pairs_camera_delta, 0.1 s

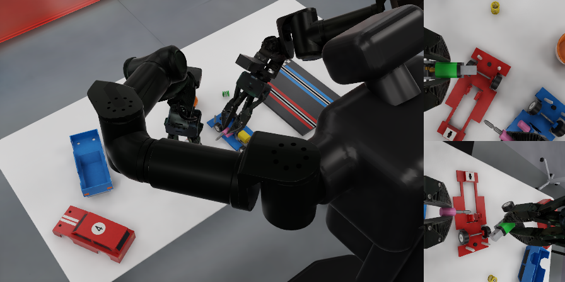R 44 -33 1415, -51 84 21, -72 -55 43, 12. L -75 29 1361, -4 55 84, 98 16 -6, 24. Camera 1170, -1 -62 -78

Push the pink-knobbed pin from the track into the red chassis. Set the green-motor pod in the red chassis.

R: position x=-19 y=+19 z=+26 rotation rx=-0.4 ry=-3.0 rz=-1.6 grip=-12 | L: position x=+9 y=+1 z=+1 rotation rx=+0.9 ry=-4.5 rz=-4.8 grip=-12
